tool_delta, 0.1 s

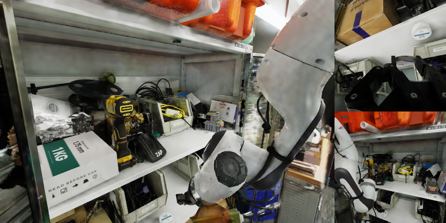R 89 445 516, -11 78 61, -98 1 -19, 41. Camera 603, 0 21 98, 100 -1 0

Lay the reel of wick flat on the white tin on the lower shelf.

R525539529498494499459
